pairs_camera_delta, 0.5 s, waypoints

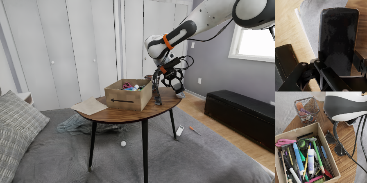R 255 -29 870, 56 81 19, -82 50 27, 55. Camera 298, -3 -95 -30

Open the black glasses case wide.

position x=+0 y=+0 z=+0 grip=+15
